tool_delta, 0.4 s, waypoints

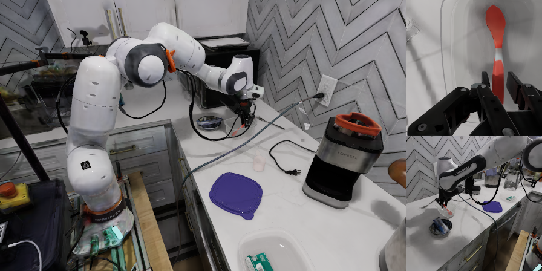R 204 541 868, 14 99 6, -40 0 92, 28. Camera 592, -1 57 82, 100 2 0

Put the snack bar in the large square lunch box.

R500499486500500500501
